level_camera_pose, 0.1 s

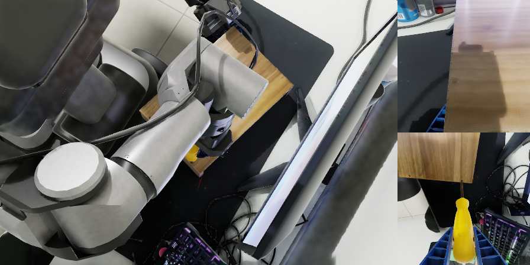R -12 942 150, -15 97 -20, 77 -2 -64, 27. L 104 1193 453, 61 45 -65, -73 1 -68, 13. Camera 1209, 0 98 19, 100 0 0
R497735287485597480577498436027 L526798363561545435427501432013

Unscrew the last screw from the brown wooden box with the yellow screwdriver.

R497735287485597480576498436000 L526798363561545435427501432000
